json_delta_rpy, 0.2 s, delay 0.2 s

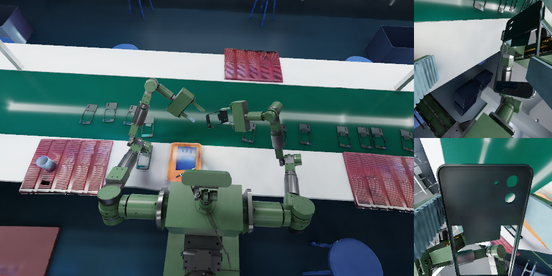R 529 -80 244, 39 69 -61, -69 -22 -69, 74. L 515 68 260, -26 -80 -53, 21 -59 78, 85. Camera -193 2 1247, 50 1 -87, 5 -100 2

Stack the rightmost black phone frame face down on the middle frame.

{"right": {"position": {"x": 16.8, "y": 5.1, "z": 28.0}, "rotation": {"roll": 5.7, "pitch": -5.1, "yaw": 2.2}, "grip": 0.68}, "left": {"position": {"x": 11.7, "y": -12.6, "z": 27.6}, "rotation": {"roll": -7.3, "pitch": 2.1, "yaw": -0.5}, "grip": 1.00}}
